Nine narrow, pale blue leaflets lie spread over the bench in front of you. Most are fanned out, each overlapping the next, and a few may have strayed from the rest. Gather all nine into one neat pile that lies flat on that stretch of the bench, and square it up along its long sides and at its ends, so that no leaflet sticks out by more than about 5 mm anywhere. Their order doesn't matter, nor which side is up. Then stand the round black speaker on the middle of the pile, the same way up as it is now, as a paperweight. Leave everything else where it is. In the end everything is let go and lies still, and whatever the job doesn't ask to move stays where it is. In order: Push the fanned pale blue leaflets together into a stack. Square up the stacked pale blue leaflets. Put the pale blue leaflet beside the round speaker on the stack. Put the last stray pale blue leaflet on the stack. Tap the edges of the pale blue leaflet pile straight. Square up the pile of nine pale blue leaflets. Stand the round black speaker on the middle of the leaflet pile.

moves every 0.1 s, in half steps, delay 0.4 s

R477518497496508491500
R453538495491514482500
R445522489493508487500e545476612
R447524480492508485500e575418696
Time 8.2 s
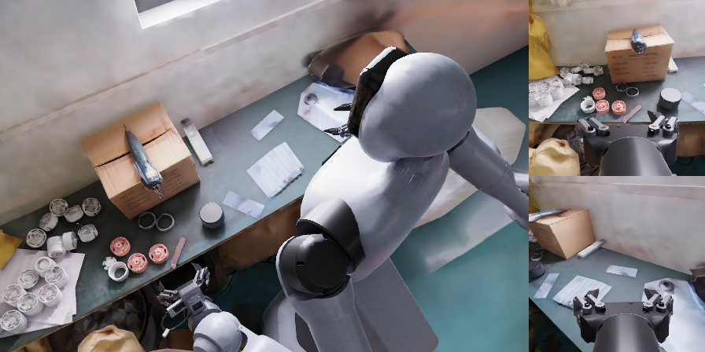C559 R552778468425557535541499591090e661738372 L444781347456558568585501553090e553732248

R450542471490512475500
R460536469490508479500e509448692
R460538464490510475500e463484696
R450538462489514472500
R443532458488514474500
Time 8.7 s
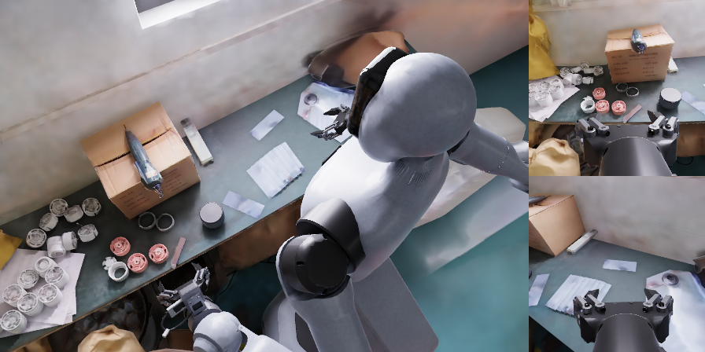C559 R541786468439569539553499585090e665735400 L444781347456558568585501553090e553732248

R440530459488514474500e355596611
R441526457488516474500e340610566
R444524456490516475500
R445522453489516477500
R470528470493522465500e258286726
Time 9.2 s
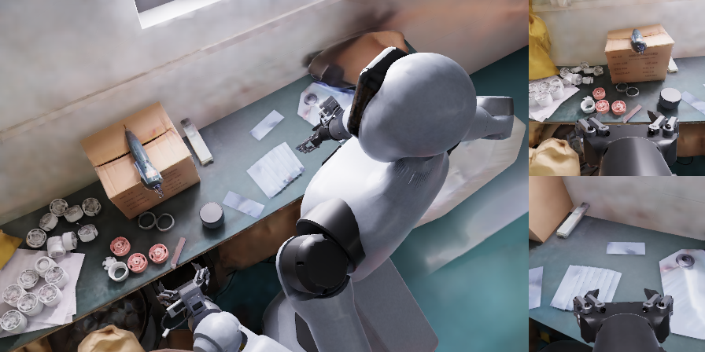C559 R531796459464585538565494576090e647737441 L444781347456558568585501553090e553732248

R482532473494528459500e235288670
R486530484497534452500e233306615
R487524496501532453500e261340562
R479512507506526465500e324392517
R471506504504514482500
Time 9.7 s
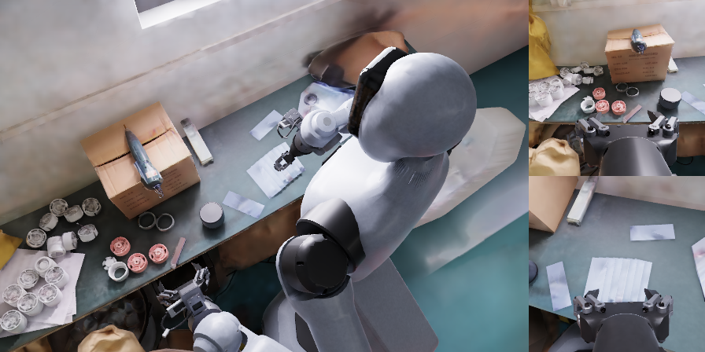C559 R518801443478594527570496571090e612735467 L444781347456558568585501553090e553732248

R489506495498506490500
R490506493497506492500e461476494
R489506486497508492500e453472492
R485504490499506493500
R491506491499506493500
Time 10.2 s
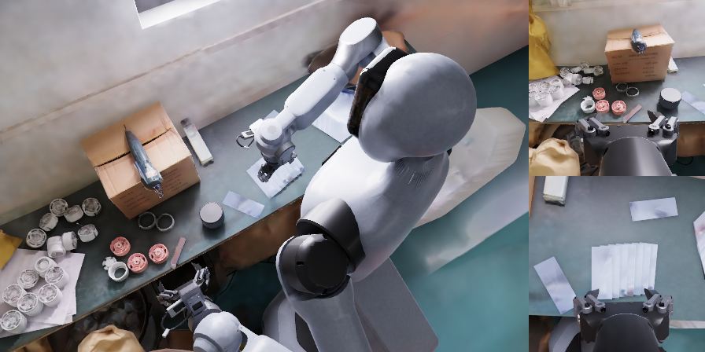C559 R513806437510597524579477557090e569711478 L444781347456558568585501553090e553732248

R492504494498504495500
R493504492498504495500e479490494
R495504493498504495500e479488494
R492502494
R494502495499504497500
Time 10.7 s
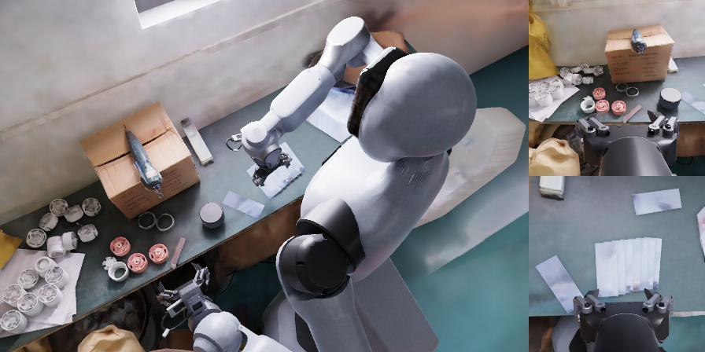C559 R511807433517596521580474554090e562709476 L444781347456558568585501553090e553732248

R497502496
hold
hold
hold
R500512513
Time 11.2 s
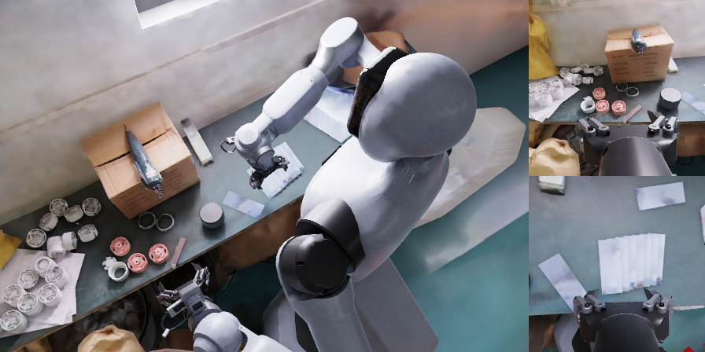C559 R510807431521596519581472552090e558708475 L444781347456558568585501553090e553732248

R497522523
R497528532
R498526530
R498522526
R499518520
R498516517
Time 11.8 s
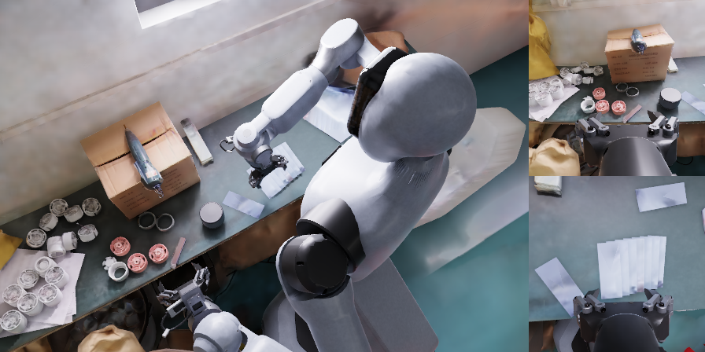C559 R509811434521596519581472552090e559709475 L444781347456558568585501553090e553732248

R499510511
R501510507
R501512507
R501512507
R498512508
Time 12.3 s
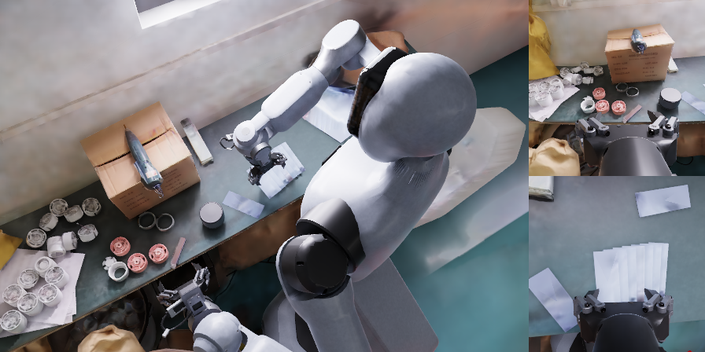C559 R509815439522596519581472552090e560711476 L444781347456558568585501553090e553732248

R499508506
R501506503
R499506502
R501506503
R502504501
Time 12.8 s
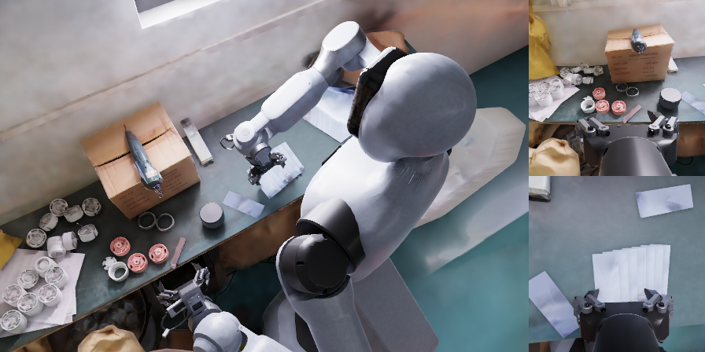C559 R509817440522596519581472552090e561711476 L444781347456558568585501553090e553732248

R500504500
R499504502
R501504503
R502504501
R500504500
R500504500
R502504501
R501504503
R500504500
R500504500
R502504501
R504502506
R508500511
R518496522
R528494534
R531494537
R532494538
R534494539
R532494538
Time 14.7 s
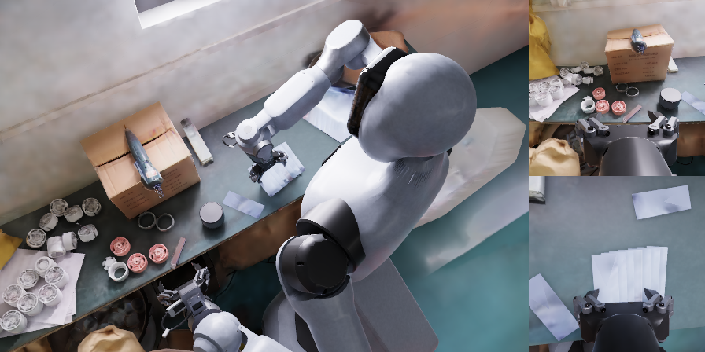C559 R511817443521596518581472552090e564711477 L444781347456558568585501553090e553732248

R532494538
R534492539
R529494532
R521496521
R507490508
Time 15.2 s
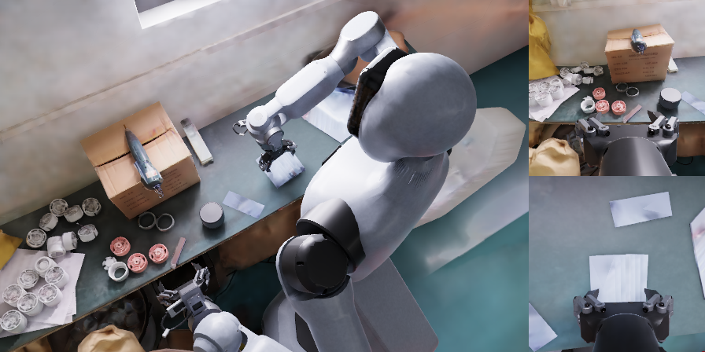C559 R518815453521596518581472552090e573707480 L444781347456558568585501553090e553732248

R497486496
R489484490
R484486488
R486488488
R489492490
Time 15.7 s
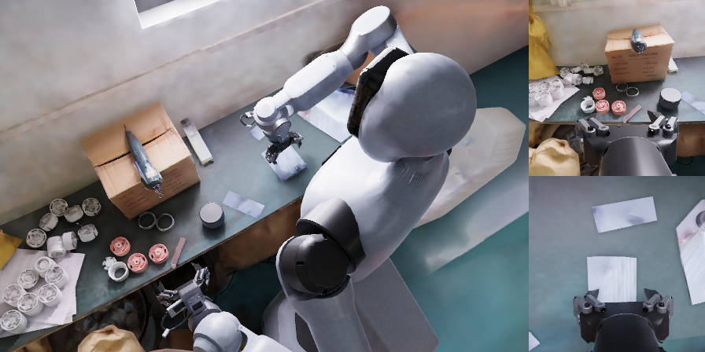C559 R523814458522596519581472551090e580705482 L444781347456558568585501553090e553732248

R490492493
R490492493
R489490495
R489492495
R492494498
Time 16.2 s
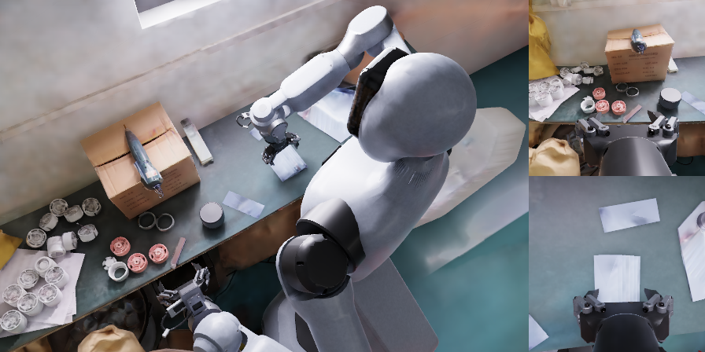C559 R520812456522596519581472552090e577704481 L444781347456558568585501553090e553732248

R496496500
hold
hold
hold
hold
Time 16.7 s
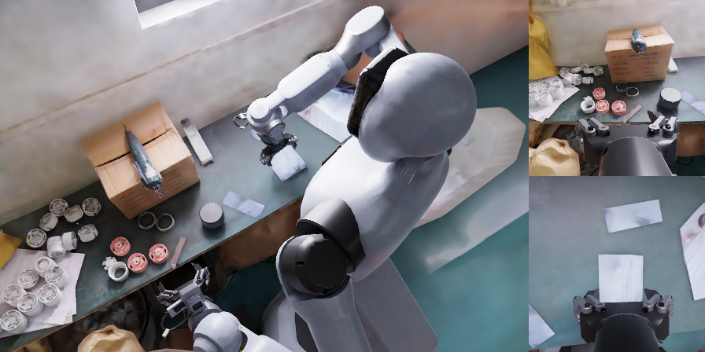C559 R518811454522596519581472552090e575704481 L444781347456558568585501553090e553732248

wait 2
R496508498
R494516499
R494526499
R496532500
R498526499
R502516501
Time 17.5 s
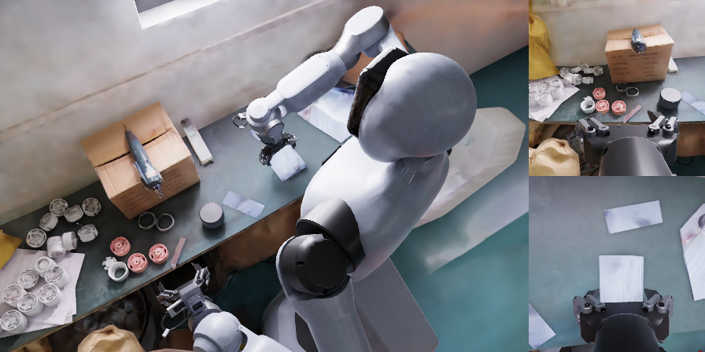C559 R517811454521596519581472552090e574705481 L444781347456558568585501553090e553732248

R503510504
R505508503
R511504505
R513502509
R516500508
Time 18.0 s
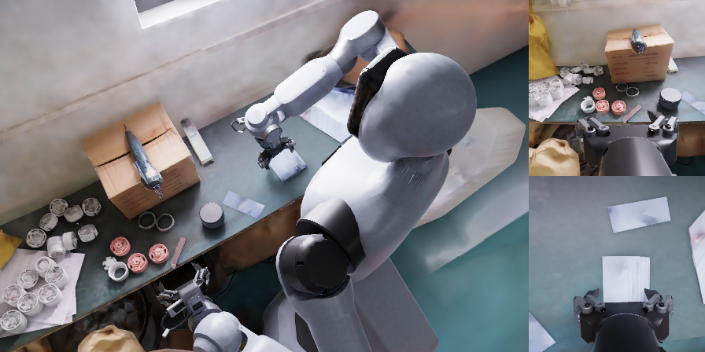C559 R516816454522596519581472552090e573707480 L444781347456558568585501553090e553732248

R514500507
R514500507
R514500507
R513502506495500506500
R511506505491498513500
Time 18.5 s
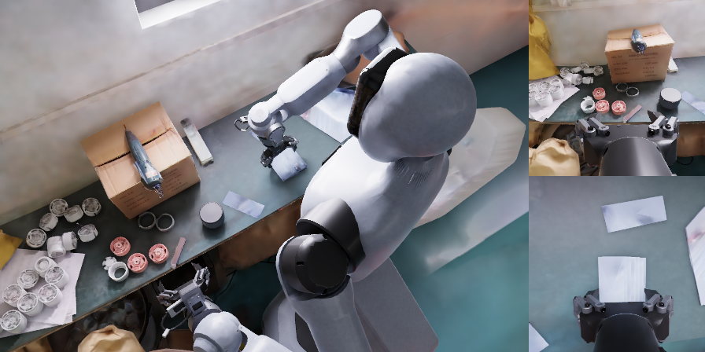C559 R519816456522596519581471551090e576707481 L444781347456558568585501553090e553732248

R510506507490498515500
R511506501488498514500
R512506504490500515500
R513506504490500515500e571512497
R509502500494500508491e547516495
